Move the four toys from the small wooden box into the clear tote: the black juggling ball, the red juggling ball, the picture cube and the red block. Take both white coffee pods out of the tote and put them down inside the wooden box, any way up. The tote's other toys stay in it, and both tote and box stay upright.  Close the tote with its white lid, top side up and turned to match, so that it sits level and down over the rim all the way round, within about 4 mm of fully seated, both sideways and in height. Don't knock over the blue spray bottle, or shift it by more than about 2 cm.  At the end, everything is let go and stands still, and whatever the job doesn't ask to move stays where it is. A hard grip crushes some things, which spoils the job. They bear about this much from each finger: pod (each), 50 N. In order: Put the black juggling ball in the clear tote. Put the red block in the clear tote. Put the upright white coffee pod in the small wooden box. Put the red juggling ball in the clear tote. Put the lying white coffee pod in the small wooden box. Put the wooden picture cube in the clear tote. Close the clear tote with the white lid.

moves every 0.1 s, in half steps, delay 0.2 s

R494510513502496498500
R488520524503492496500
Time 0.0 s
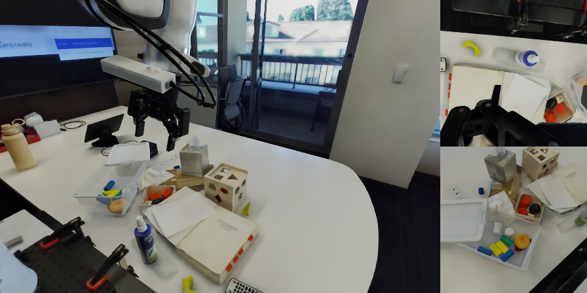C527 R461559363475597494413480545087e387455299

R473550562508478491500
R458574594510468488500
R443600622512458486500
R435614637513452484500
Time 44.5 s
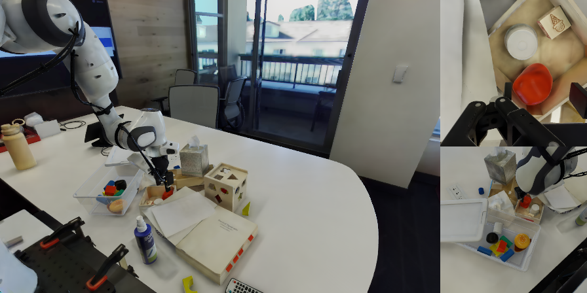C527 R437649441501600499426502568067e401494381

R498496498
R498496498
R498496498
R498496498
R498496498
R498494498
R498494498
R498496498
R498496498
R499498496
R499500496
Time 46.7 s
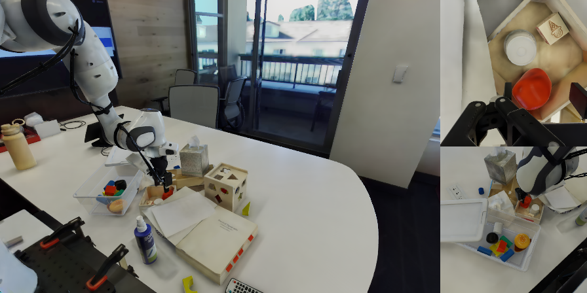C527 R436650440500600498427501568067e402494380

R510556512
R513552518
R515546521
R515544521
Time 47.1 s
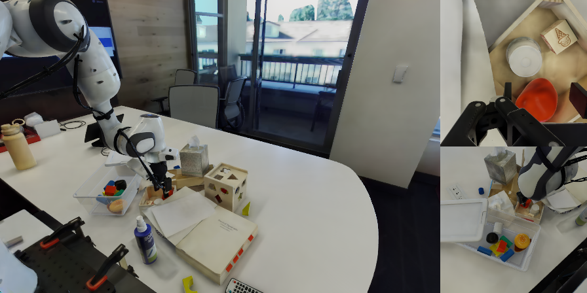C527 R436655438500600497427502568067e403497382

R516542523
R518542523
R518540523
R516536523
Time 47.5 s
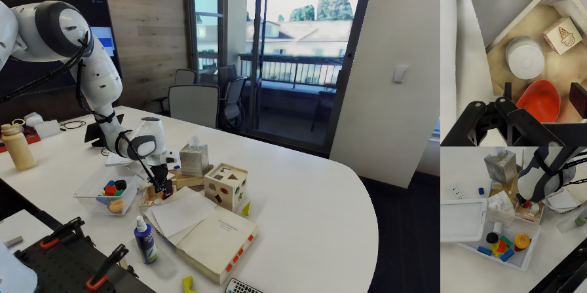C527 R436658438500600497427502568067e404499383

R516534523
R515530521503496496500
R513528518
R512526516
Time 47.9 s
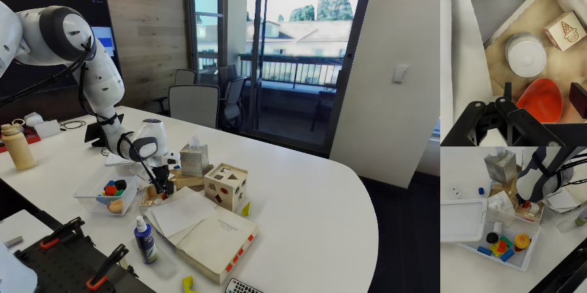C527 R437660439500600497427502568067e404501384

R512524516
R510524514
R510522512
R509518510
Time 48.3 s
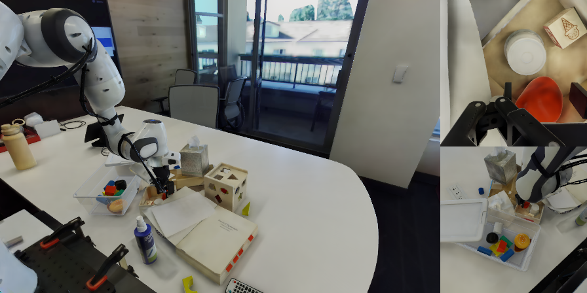C527 R437660440500600497427502568067e404502384

R505510505
R504502503
R502496500
R502496498
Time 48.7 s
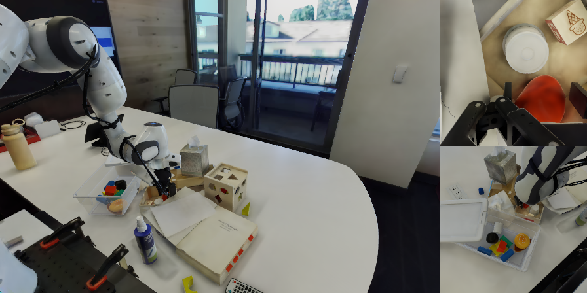C527 R438663441501600498426502567067e405505385

R502496498
R500496498
R500496498
R500496498
R500496498
R500496498
R500496498
R500496498
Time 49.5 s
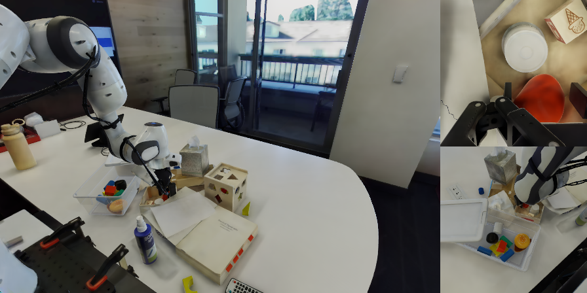C527 R438663442501600498426502567067e405506385

R500496498
R498496498
R498496498
R498496498
R498498498
R496498497
R496498497500500500460
R498498498500500500460
R496498497500500500460
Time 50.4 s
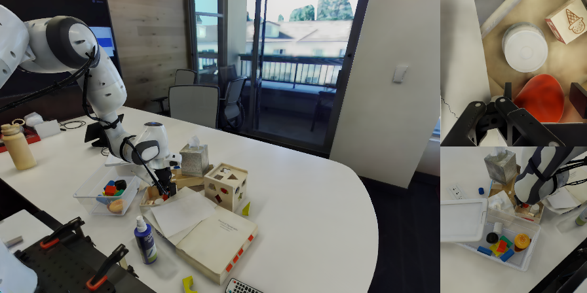C527 R439663442502600498426502567065e404506386

R496498497500500500460
R494500497500500500460
R496502497500500500460
R493492493500500500460
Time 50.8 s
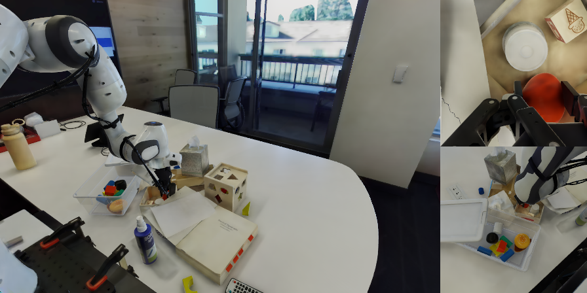C527 R439663442502600499426502567047e404505385

R489482490500500500460
R486456488
R484434485
R488406488
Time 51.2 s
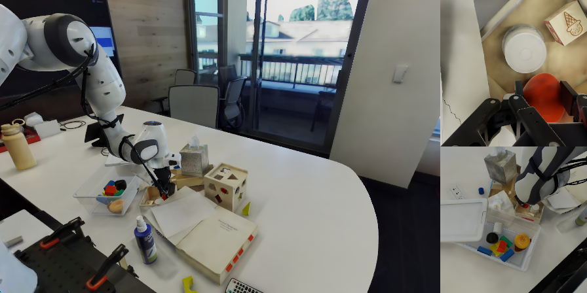C527 R438662441502600498426502567045e404504385

R488388490
R484360489
R478340488
R448344483499490508490
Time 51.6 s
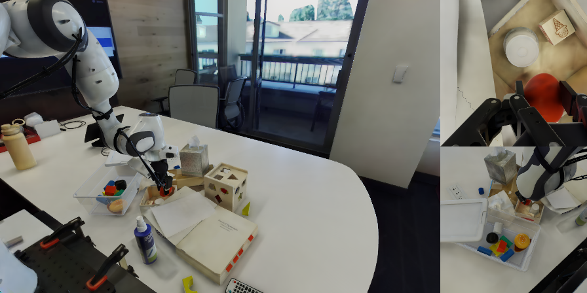C527 R437651441503600500425502566044e401495381

R421356477500478514490
R382396466501456520490
R357432460504438527490
R339464457505430529490
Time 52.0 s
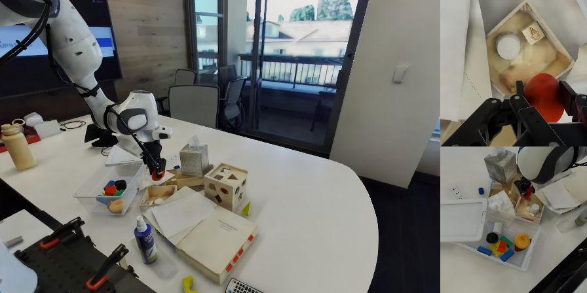C527 R432633441500600501423499564043e396481372

R335480458505428531490
R340498463507426534490
R343510468509422534490
R362544475508440528490
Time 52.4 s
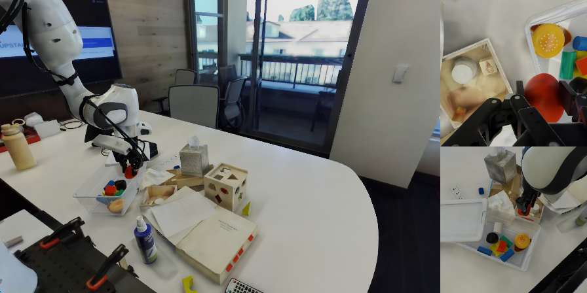C527 R404626434484599500406485531043e395473363

R379576482505458521490
R412606495504478513490
R436628508503490507490
R459626515503496505490
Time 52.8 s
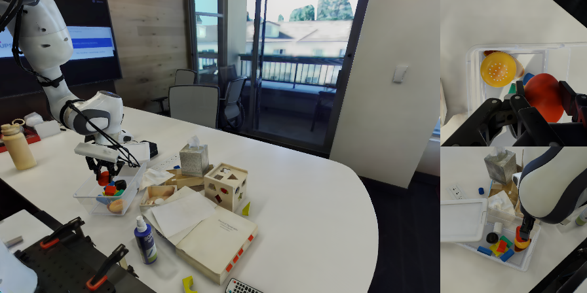C527 R384629428473596495404473503043e396473363

R471614526
R476598533505502505490
R476586536505502505490
R478568537505502505490
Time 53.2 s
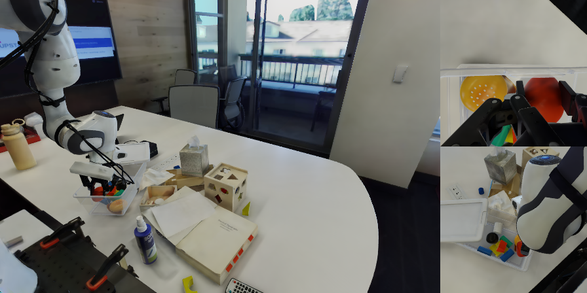C527 R376647424472596493404472498043e397484374

R482554536506502503490
R486536534504504503490
R490524533
R491514531
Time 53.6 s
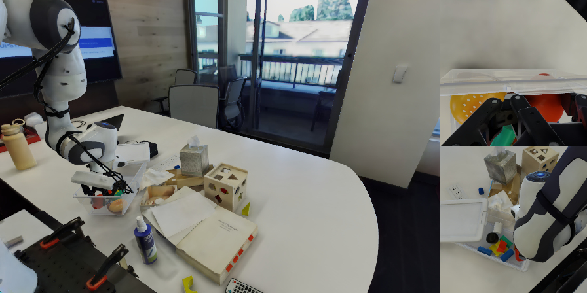C527 R373655425472596494404471498042e398492380

R493510531
R493508529
R493508529
R494510523
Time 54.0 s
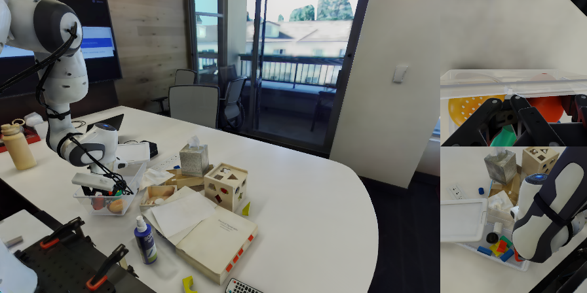C527 R373657425471596494404471498042e398493381

R495508515
R497506508
R499504504
hold
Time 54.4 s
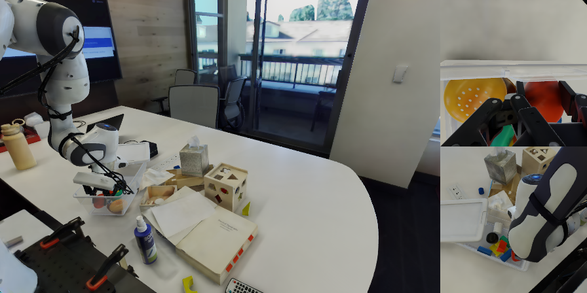C527 R372657428471595495404471498042e398495381

hold
hold
hold
hold
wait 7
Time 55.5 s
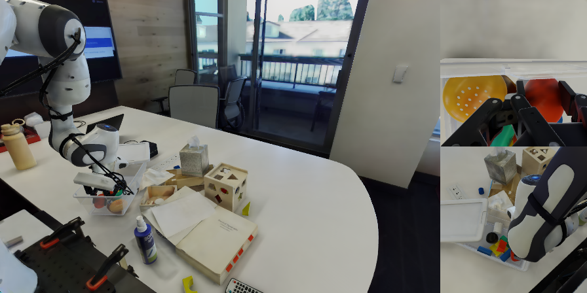C527 R372658429470595496405470499042e399496382

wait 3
R500498498500498500527
R500498498500498500527
R500498498500498500527
R500496498500498500520
R506480499500498500512
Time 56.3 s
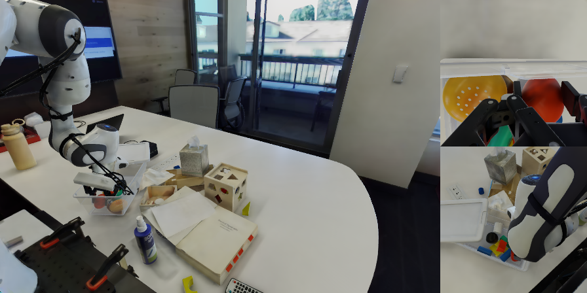C527 R372658429470595496405470499053e399496382

R510464500
R525432506
R535406510
R540410517502520500482
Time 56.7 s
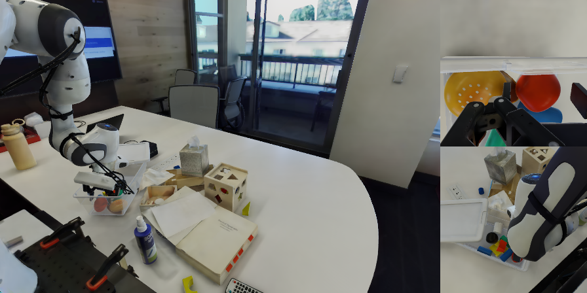C527 R373657430470595496404470499069e399494381

R541424521505540497482
R533448520509562497485
R525468520511576496494
R520482524513584496500
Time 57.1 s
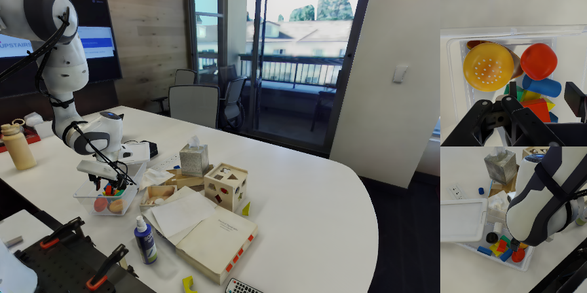C527 R379646435471596503405471509054e400487376

R520488526513588494500
R523496534515590496500
R524504538515590496500
R526514541514590498500e549574535
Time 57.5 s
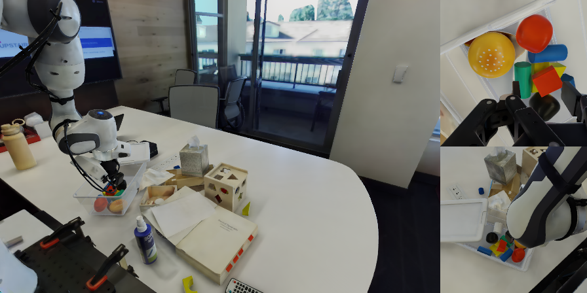C527 R383642440479595521415472545051e404487375

R526520541514592498500
R521522542514592498500
R517522543514592498500
R515524543512580498500
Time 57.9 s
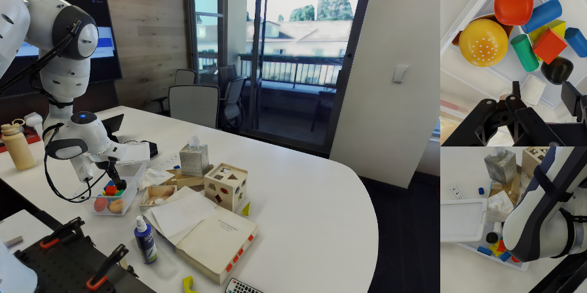C527 R387640445496593536442468575051e408493378

R515520545511568496500e371522541
R511514542509544493500e386514530
R513512543505526495500
R513508531503514496500
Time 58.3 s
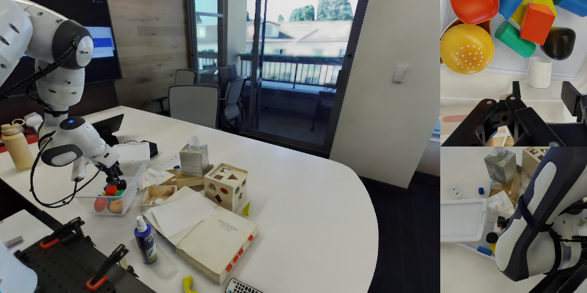C527 R390643450510591540475463590051e401498383

R513508520500508498500
R510510512
R505512507
R501512504
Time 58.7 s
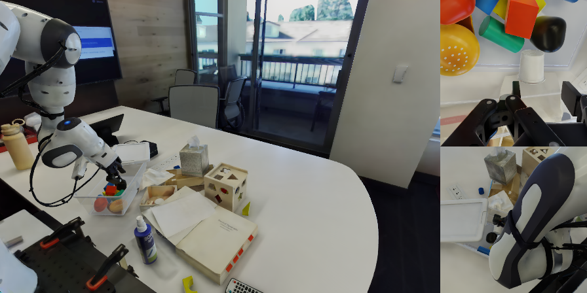C527 R391642454515590542481461590051e393499385

R497512504
R497510504
R497508504
R498506502
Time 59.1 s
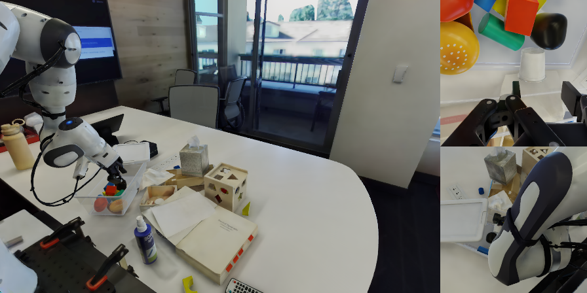C527 R392643454516590541482462591051e393499385

R500504502
hold
hold
hold
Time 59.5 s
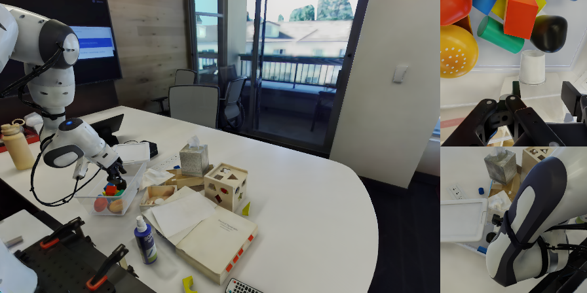C527 R391644454516590541482462591051e391500385

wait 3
R501512504500498502500
R505524509499496504500
R508536515e498524512
R511546522499494504500e496532513
R512550524
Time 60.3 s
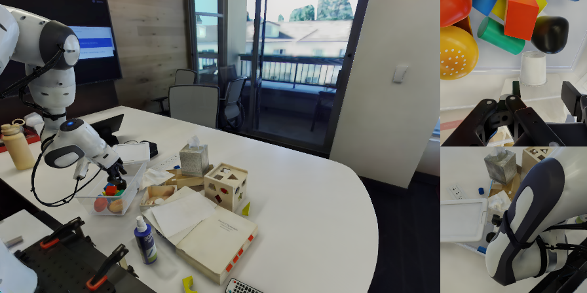C527 R391645455515590540482462591051e391501386

R504550523
R498548524
R496546526
R494536521e478532512
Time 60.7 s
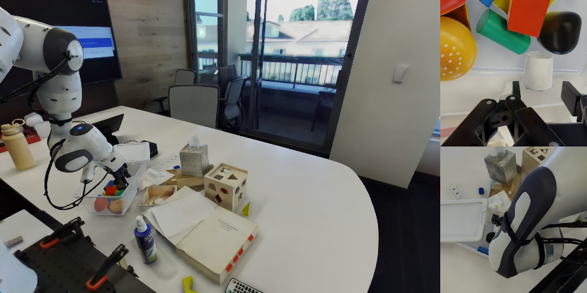C527 R394652457513591539480464591051e391505387

R497532520e476528510
R497528518
R495526515
R496522513
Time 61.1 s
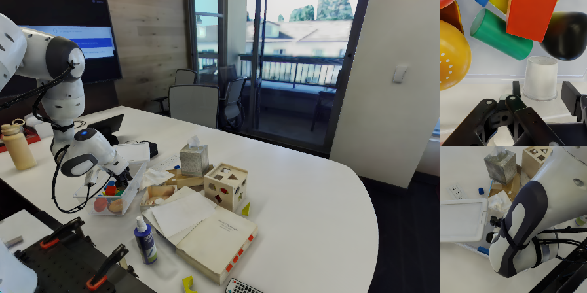C527 R394657459513591540480463591051e390510389

R496520513
R498522512
R496522512
R496520510e485518506
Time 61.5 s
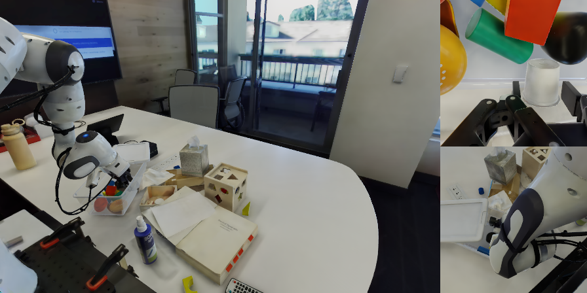C527 R394659461513591540480463591051e388512390

R494518509e483514505
R495514507
R491510503
R491506503
